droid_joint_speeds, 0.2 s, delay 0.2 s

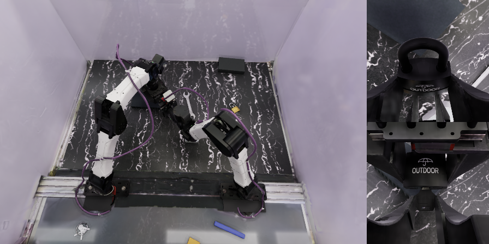R joints 46 120 56 58 7 -2, 402 77 95, 77 63 -9, 63 -77 5, 25. L joints -26 133 127 -74 -13 -64, 435 105 98, 25 12 -96, 62 -78 7, 55. Camera -130 -46 929, 46 1 -89, 2 -100 0

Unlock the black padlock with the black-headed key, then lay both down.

[0.01, 0.05, 0.10, -0.02, 0.04, 0.00, 1.00, 0.01, -0.01, -0.01, 0.00, 0.01, 0.01, 0.86]
